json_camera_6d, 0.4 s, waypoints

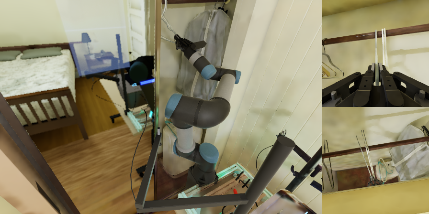R 97 -404 899, -57 -78 26, 75 -37 54, 7. Camera 1039, 0 -83 -56
{"arm": {"position": [0.097, -0.404, 0.899], "rotation": [0.327, -0.506, -0.798, 0.755, -0.368, 0.543], "gripper": 0.007}}

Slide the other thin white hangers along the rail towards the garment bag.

{"arm": {"position": [0.143, -0.422, 0.916], "rotation": [0.308, -0.497, -0.811, 0.786, -0.347, 0.511], "gripper": 0.000}}
